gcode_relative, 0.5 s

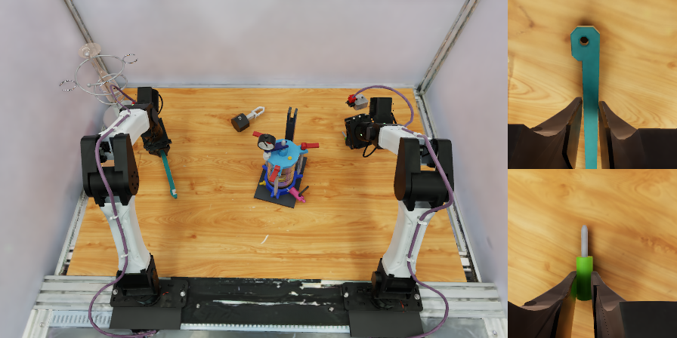R 495 -285 20, 61 26 -75, 37 -93 -2, 14. L 444 339 29, 31 12 -94, 37 -93 0, 14. Camera -163 7 962, 50 3 -86, 2 -100 -2

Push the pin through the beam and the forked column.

T1 G91 G1 X-28.4 Y35.9 Z74.3 A-5.6 B-4.2 C20.5 S0.0
T2 G91 G1 X-74.8 Y-56.7 Z53.5 A-7.5 B-4.3 C1.4 S0.0
